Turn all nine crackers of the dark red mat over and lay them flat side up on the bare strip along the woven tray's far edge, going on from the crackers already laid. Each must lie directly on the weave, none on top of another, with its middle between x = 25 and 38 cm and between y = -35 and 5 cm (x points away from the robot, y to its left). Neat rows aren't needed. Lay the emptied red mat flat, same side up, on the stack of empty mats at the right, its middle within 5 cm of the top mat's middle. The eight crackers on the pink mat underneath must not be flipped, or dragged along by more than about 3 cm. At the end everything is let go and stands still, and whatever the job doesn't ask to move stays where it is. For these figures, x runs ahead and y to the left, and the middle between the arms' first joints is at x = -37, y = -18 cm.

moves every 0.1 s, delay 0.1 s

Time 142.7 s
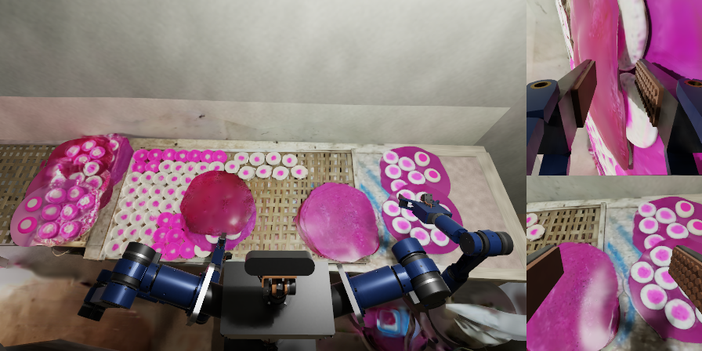C559 R635754385497565576600507498075 L454833373507544590490590457032

hold
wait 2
L501502504
L501503508
L501502511
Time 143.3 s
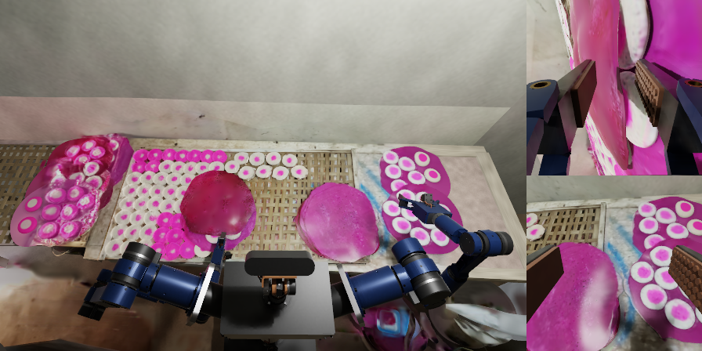C559 R635754385497565576600507498075 L454833374507544590490590457032

L501501513
L500500500
L500500500
L500501502
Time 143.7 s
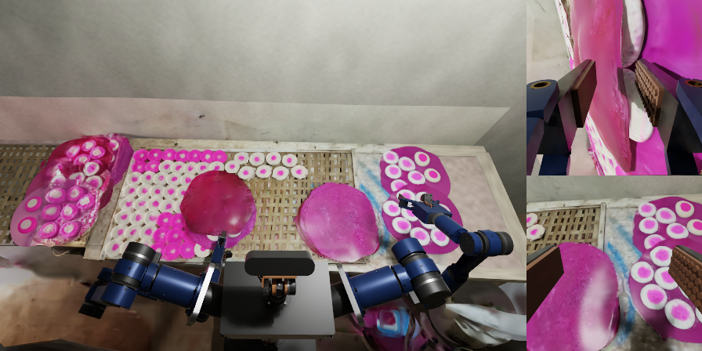C559 R635754385497565576600507498075 L454833374507544589490590457032

hold
hold
L500500501495500500500
L500500501490500501500
L500501501490500501500
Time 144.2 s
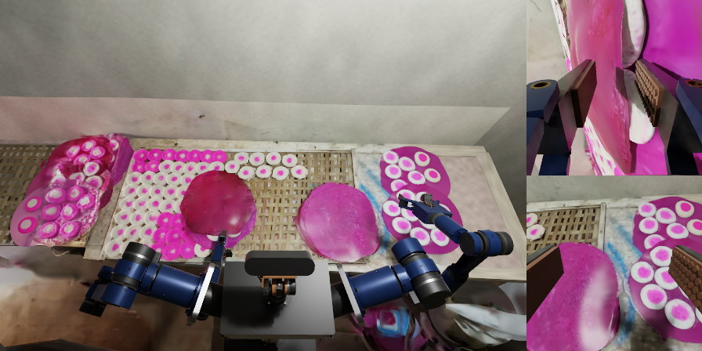C559 R635754385497565576600507498075 L454833375507549587490587452032

L502501501492500500500
L500501501496500500500
hold
hold
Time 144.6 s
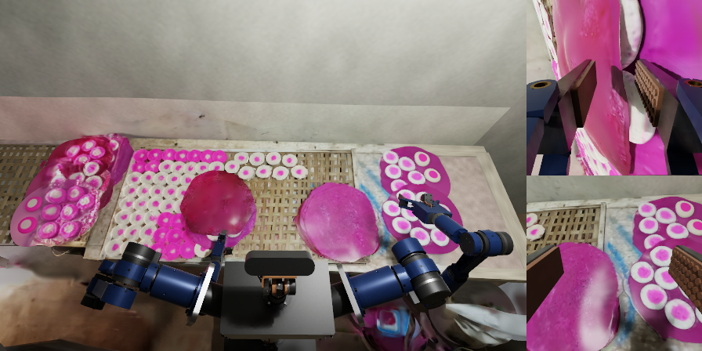C559 R635754385497565576600507498075 L454833375506557582490582444032

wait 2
L500501501499500501500
L499503502
L500502506
L500501509
